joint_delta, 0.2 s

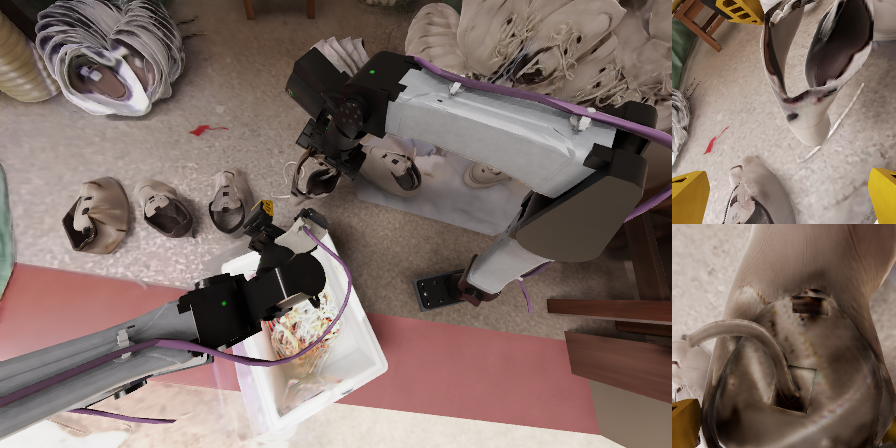R joints 44 111 98 -59 11 80, 340 -70 249, 35 6 -94, -57 -77 -27, 83. L joints -77 87 44 1 -54 2, 211 38 248, 88 -24 -40, -44 -69 -57, 78. Camera 52 11 669, 29 -15 -95, -20 -98 10

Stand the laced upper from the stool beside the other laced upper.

R505485517494478518494 L499515504533457504499
